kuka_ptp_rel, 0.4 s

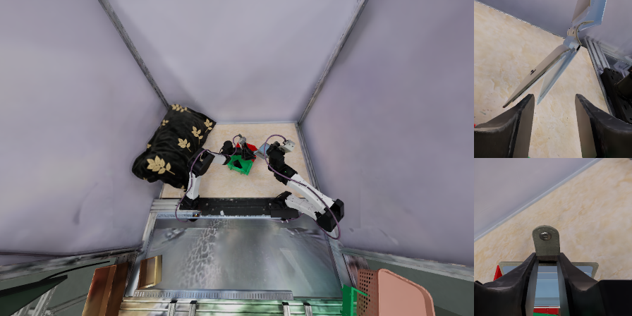R joints 39 50 41 -3 54 36, 303 -226 284, 95 -28 -14, -31 -84 -44, 20. L joints -37 124 64 65 56 -32, 310 -116 155, -4 -100 5, -88 6 47, 40. Camera -165 -26 972, 49 3 -87, 0 -100 -4

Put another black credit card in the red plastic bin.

R: PTP_REL {A1 -1.54, A2 -0.19, A3 1.37, A4 -3.74, A5 -2.47, A6 2.43}
R: GRIP(0.0)
L: PTP_REL {A1 -1.51, A2 -3.01, A3 -0.81, A4 -4.61, A5 -1.87, A6 0.54}
L: GRIP(40.6)
